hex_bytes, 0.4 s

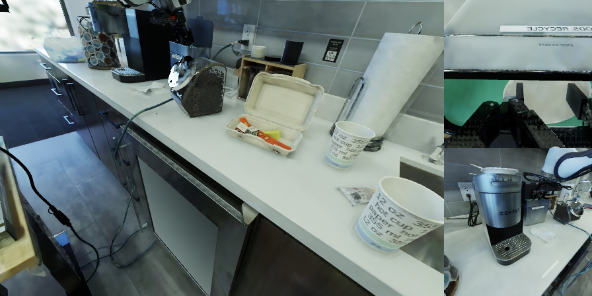R -153 112 1004, 34 91 24, -61 2 79, 53. Camera 302, 5 56 83, 100 -9 0

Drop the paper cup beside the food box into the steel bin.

89F8039607EF9027F666B
